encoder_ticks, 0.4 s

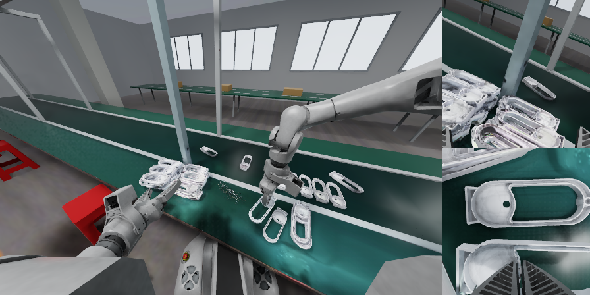R joints 44 -47 -131 -119 -50 58 31, 223 -178 82, 0 0 -100, -73 68 0, 4. L joints 141 -17 -10 -168 -17 31 -12, 215 256 207, 94 -2 -35, 10 -95 30, 119. Base. Camera -117 26 611, 84 0 -55, 0 -100 0
2553,1513,559,695,1478,2707,2400,4,3654,1853,1937,137,1858,2398,1908,119,0,0,2048

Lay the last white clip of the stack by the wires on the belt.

2603,1511,564,690,1518,2738,2404,0,3654,1853,1937,137,1858,2398,1908,118,0,0,2048
